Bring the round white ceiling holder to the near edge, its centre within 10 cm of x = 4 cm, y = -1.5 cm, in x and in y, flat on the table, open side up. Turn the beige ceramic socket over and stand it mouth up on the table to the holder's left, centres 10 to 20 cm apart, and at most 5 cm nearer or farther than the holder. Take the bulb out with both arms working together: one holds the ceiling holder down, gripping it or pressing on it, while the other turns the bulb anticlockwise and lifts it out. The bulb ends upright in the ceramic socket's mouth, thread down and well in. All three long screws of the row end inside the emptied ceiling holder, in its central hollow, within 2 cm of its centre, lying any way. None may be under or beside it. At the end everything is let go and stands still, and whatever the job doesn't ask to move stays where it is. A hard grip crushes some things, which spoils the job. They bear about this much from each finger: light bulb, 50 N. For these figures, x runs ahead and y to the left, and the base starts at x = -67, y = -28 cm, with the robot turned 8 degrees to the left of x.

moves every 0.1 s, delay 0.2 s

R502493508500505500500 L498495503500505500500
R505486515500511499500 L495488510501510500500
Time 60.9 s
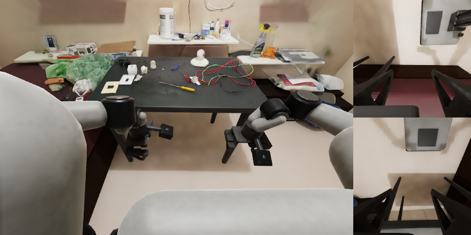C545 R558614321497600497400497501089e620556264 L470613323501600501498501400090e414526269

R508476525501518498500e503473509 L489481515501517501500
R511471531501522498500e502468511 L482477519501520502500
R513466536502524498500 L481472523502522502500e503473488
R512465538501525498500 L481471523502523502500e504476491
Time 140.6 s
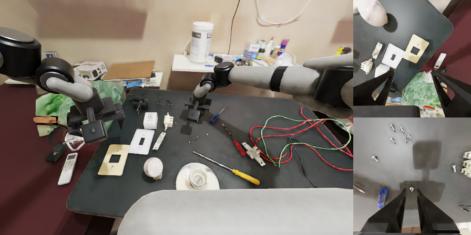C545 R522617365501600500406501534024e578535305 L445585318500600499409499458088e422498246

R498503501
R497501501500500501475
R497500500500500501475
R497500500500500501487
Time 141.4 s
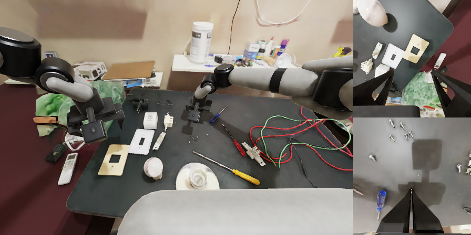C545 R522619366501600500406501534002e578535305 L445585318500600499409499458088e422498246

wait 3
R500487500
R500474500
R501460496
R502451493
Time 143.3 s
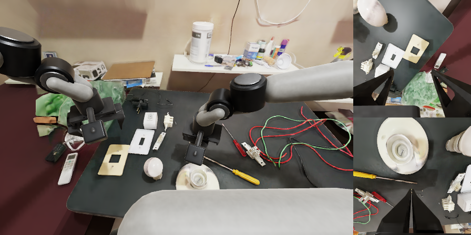C545 R517600311500600498406501534002e597514286 L445585318500600499409499458088e422498246

R499505467
R499513480
R501511494e492497505
R499503498e494494503
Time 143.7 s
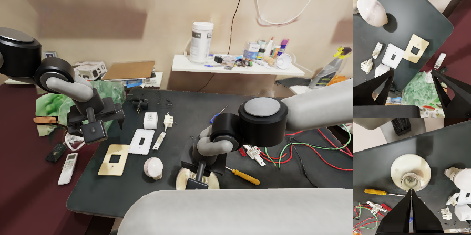C545 R515601293500600499406501533002e598512284 L445585318500600499409499458088e422498246

R500499504
R501500502
hold
hold
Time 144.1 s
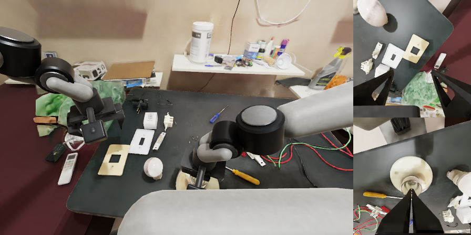C545 R515603292500600499406500534002e596512285 L445585318500600499409499458088e422498246

hold
R500505500
R501512499
R500513499
R499511499e491498506
R499507500e491494504
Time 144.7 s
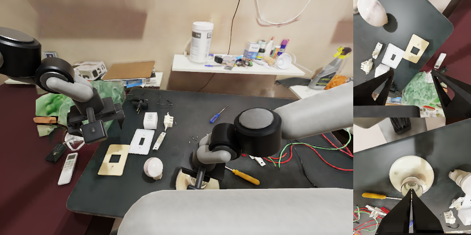C545 R516605292501600499406501534002e595512286 L445585318500600499409499458088e422498246

R500504500
R500501501501500500514
R501501500501500500510
R500500501501500500507
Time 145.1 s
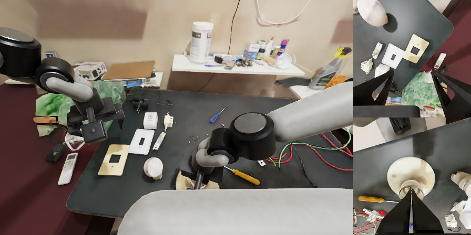C545 R515608292500600499406501534002e593511287 L445585318500600499409499458088e422498246

hold
hold
hold
hold
